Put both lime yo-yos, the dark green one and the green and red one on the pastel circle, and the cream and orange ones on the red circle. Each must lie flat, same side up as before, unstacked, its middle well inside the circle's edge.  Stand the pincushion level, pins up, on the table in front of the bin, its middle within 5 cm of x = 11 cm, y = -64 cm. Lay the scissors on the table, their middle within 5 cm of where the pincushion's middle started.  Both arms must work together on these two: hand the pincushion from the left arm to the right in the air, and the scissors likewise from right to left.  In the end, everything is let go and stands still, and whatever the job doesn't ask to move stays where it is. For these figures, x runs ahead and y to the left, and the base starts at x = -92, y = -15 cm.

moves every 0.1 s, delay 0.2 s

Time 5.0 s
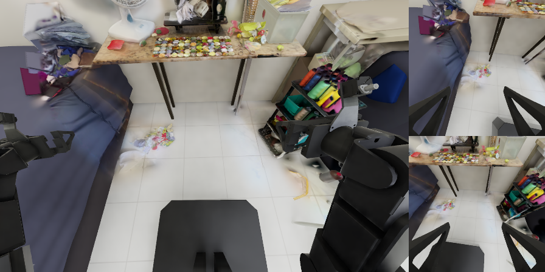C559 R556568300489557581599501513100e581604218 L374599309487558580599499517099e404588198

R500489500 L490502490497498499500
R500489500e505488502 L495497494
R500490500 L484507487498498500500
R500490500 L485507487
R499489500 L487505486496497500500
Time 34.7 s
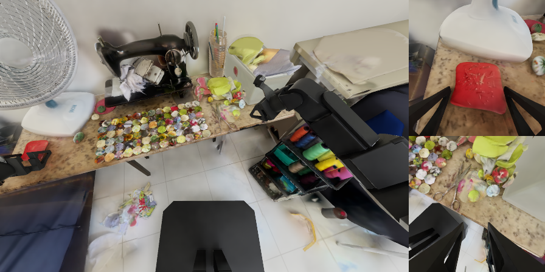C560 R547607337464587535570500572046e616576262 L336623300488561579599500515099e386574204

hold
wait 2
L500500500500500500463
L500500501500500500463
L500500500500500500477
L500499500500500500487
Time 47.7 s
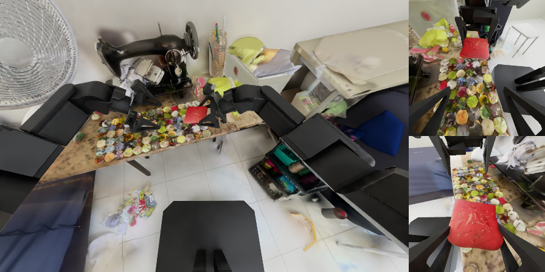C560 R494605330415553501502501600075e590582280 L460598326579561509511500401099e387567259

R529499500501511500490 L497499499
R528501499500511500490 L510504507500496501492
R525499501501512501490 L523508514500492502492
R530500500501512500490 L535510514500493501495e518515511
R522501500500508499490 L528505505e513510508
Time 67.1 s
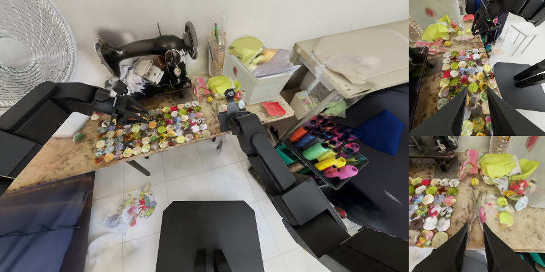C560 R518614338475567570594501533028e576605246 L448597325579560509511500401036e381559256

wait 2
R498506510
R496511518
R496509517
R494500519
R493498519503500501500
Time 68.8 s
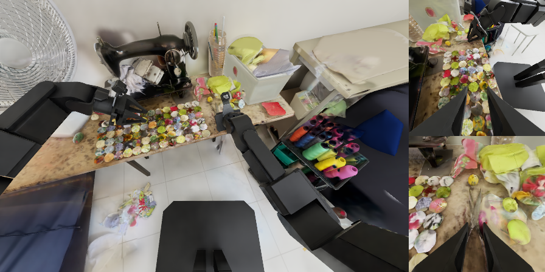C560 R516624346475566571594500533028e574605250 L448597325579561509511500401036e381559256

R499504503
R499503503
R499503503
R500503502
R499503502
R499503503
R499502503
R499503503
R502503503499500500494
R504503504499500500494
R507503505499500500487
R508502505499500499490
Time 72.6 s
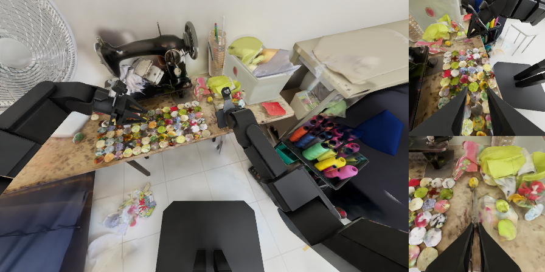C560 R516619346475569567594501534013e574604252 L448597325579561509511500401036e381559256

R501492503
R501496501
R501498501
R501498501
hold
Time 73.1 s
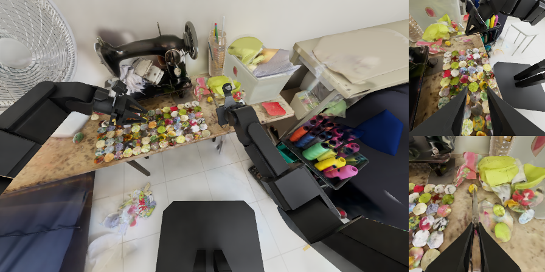C560 R517616347474567570594501534013e575603253 L448597325579561509511500401036e381559256

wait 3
R493497497500492500490
R487495493500484500490
R486494492500482499490
R484495490500482499490
R480496488499481500490
R482496488500481500490
R484496490500482499490
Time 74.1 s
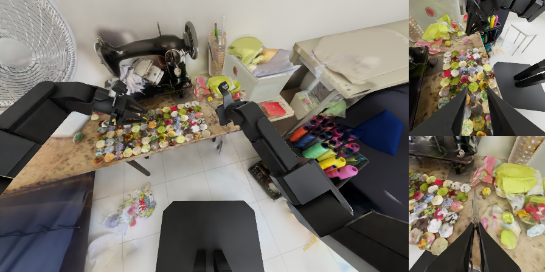C560 R511613344457566561582501557013e581600257 L448597325579561509511500401036e381559256

R484499490499482499490
R483500490499481499490
R486504491498482498490
R487505491497483498490
R486505491498482498490
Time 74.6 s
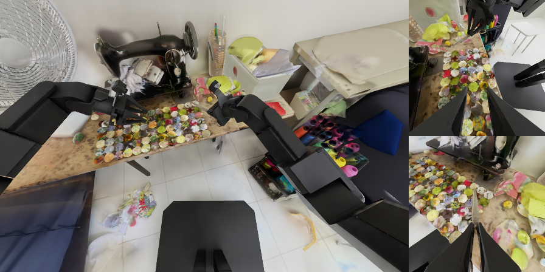C560 R502607339438564545558500581013e587595264 L448597325579561509511500401036e381559256

R485505491498482498490
R487505491497483498490
R487505491497483498490
R487505492498483498490
R486505493498483498490
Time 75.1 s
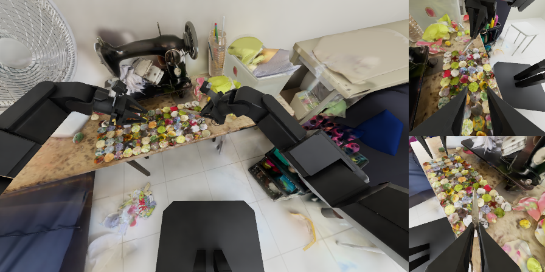C560 R495605334427565522528499596013e588588274 L448597325579561509511500401036e381559256

R484504492497482498490
R482504493497482499490
R478503493497482499490
R476504494497490499490
R477505496497497499490
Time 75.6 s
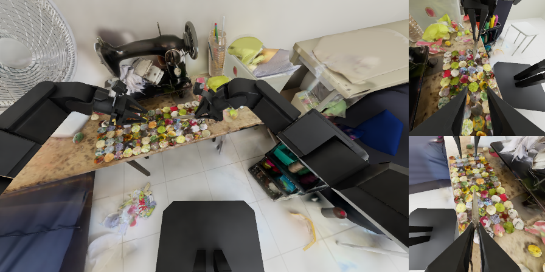C560 R489604330425566498495498600013e585580285 L448597325579561509511500401036e381559256

R479506491497498500490
R482506492
R484505494
R486506494
R486506493
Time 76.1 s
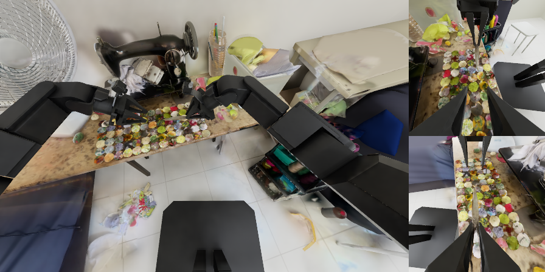C560 R482603329425566493490499599013e579578289 L448597325579561509511500401036e381559256

R487505494
R487505493
R488505493
R491506494
R493506495
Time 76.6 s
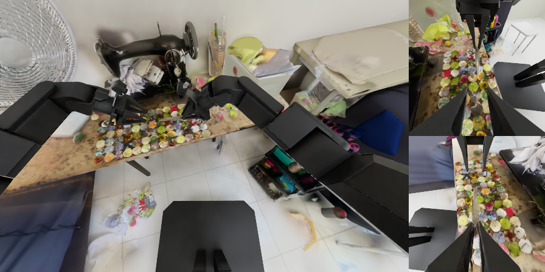C560 R478603328425566493490499599013e576579290 L448597325579561509511500401036e381559256

R494506495
R494506495
R494506495
R494506495
R495504496
R498503497
R499502498
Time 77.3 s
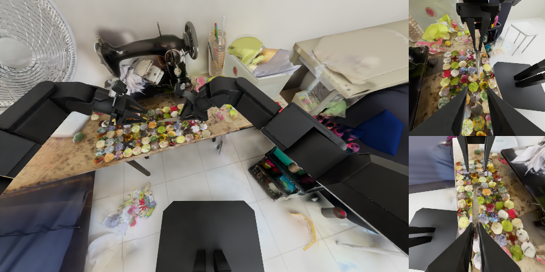C560 R476603327425566492489500599013e575579290 L448597325579561509511500401036e381559256

R500502498
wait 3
L514504501501501500500
L529508502
L540509501
L533506496500504498500
L525508496
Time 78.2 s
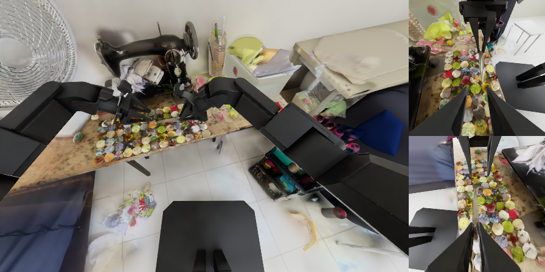C560 R476604327425566492489500599013e574579290 L452599327578561511513501401036e383561257

L522509499
L525509498
L524508495
L518508495
L514507495
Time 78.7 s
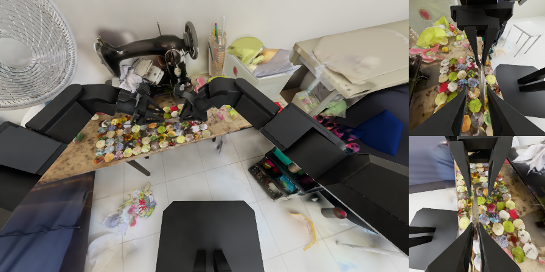C560 R476604327425566491489501599013e574579290 L463601328579560510511502401036e388566261

L513509494
L512509494
L512509495e505504502
L512509495
L511508495
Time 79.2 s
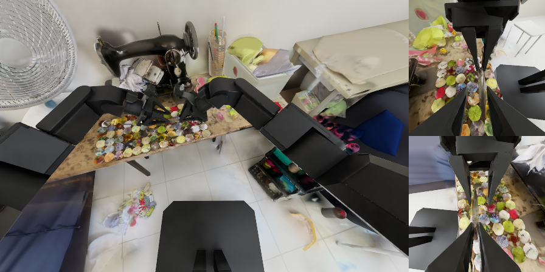C560 R476604327425566491489501599013e574579290 L466603328579561510511502401036e390568262

L509504497
L507503497
L505503497
L505503497
L505503497
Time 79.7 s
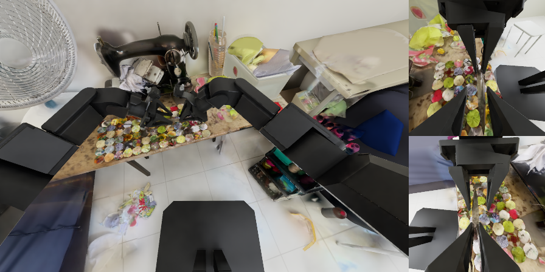C560 R476604327425566491489501599013e574579290 L469605328579561509510502401036e391569263

L504503497
L502503497
L501502497
hold
hold
hold
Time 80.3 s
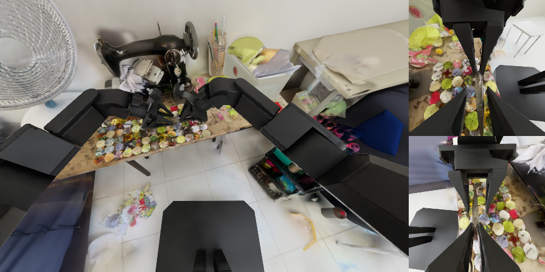C560 R476604327425566491489501599013e574579290 L469606327579561509510501401036e391569263

hold
L501499500500500500464
L500499500500500500464
L500499500500500500478
L500498502500500500490
L500498502500500500490
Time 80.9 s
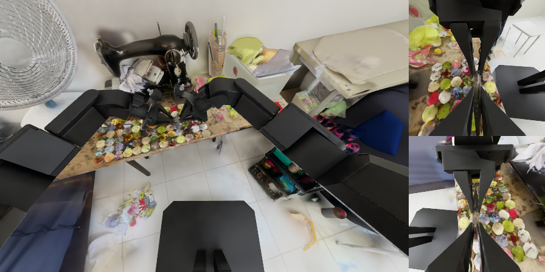C560 R476604327426566492490501599012e574579290 L470606326579561508510501400011e391570262

L499498502500499500490
hold
L499499502
L499499502
hold
R499499500501500500528
R499499500501500500528
R500499500500500500523
R500499500500500500505
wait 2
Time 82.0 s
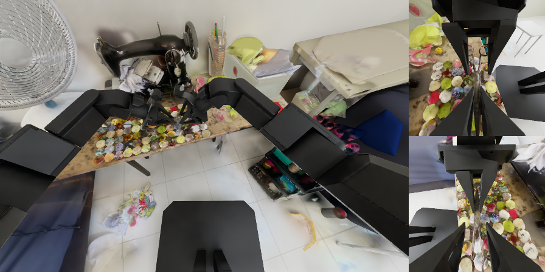C560 R476604327426567492489501599039e575579290 L470606327579561509511501401011e391570262

hold
R504493501 L494500499
R508487501 L488501499
R517477503 L474502499
R527471507 L459504500
R526478511503501499500 L463504501499497502490
R530485514504505499500 L472503500499492502490
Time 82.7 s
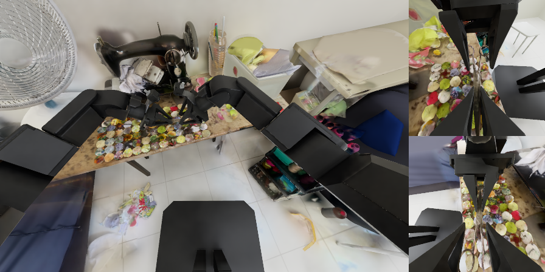C560 R478600324426566488487504599039e576579290 L466605325580559507507501400011e390569261

R535492511502508500500 L478501497500488501490
R545496509502509500500 L476501491500488501490
R534503505500507499500 L484498492500494500490
R529502503500506500500 L487496495501493499490
R531498504501507501500 L484495496501489499490
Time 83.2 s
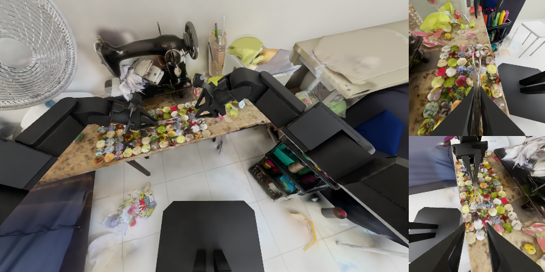C560 R493597328426567496496501600039e588577286 L453608325577562518522500403011e384566252

R544500505501509500500 L477498490500488501490
R535502505500507499500 L484498493500493501490
R531499504501506499505 L487495494501493500490
R531497504501507500505 L484495496501490500490
R543500505501509499500 L478497490500489500490
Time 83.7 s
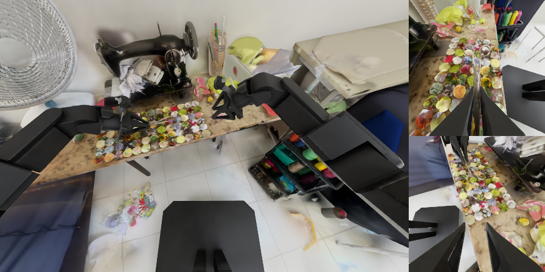C560 R506599330426568504506501600040e599577279 L446608323573561531539500408011e380565242

R534501505500507499500 L485497494500493500490
R530499504500506500500 L487496494501493500490
R532498504501507501500 L484495495501490500490
R545501505501509499500 L478497490500489501490
R535501504500507498500 L486496494500493501490
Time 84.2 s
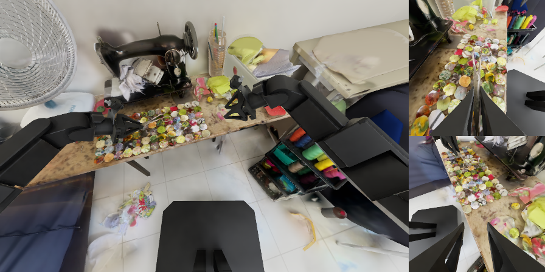C560 R519599331426567511516501599044e607576273 L439608322567561543554500416011e377563234

R531499504501507499500 L489494495501493500490
R533498504501507500500 L485494496501490500490
R545502504500509498500 L479497491500489500490
R535501505501507498500 L487496494501494500490
R532500505501507499505 L488496495501494500490
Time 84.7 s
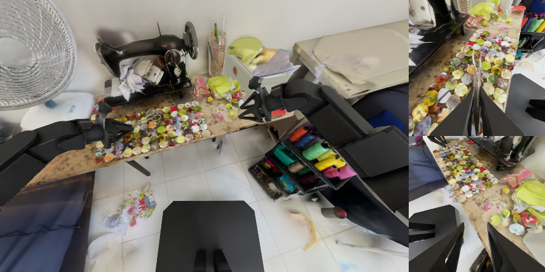C560 R534601332428567519527502596044e615574265 L431609319558561554569500427011e374560225

R535501504500508499505 L483495496501490500490
R546503505500510498500 L479497492500488501490
R536501505500507498500 L488496494500494501490
R534501505500507498500 L490494495500494500490
R539502506500508499500 L484493497501490500490
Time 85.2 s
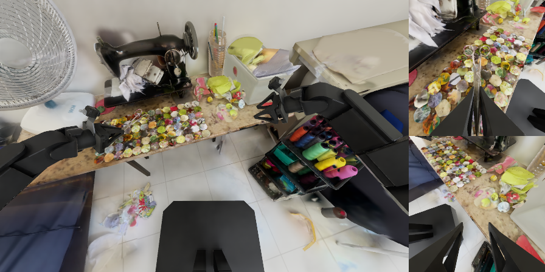C560 R548601333431568527538501593048e623571257 L422609317548561563580500440011e373557218

R550505506499510498500 L480496493501488501490
R540504506499509497500e510493486 L489496495500494500490
R521502504500505498500e503499493 L486495494500491500490
R508500503 L475495494501484500490
R505500502 L472497490501482500490
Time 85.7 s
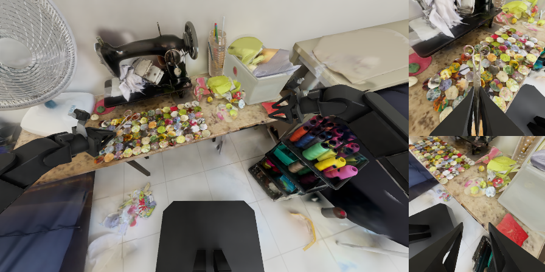C560 R561602335435568534547501588048e628568252 L415609315536561570589500454011e373555211

R504499503 L475498490500483499490
R505499503 L475497490501483499490
R504500502 L473496491501482499490
R503500502 L474497491501482499490
L474496492501482499490
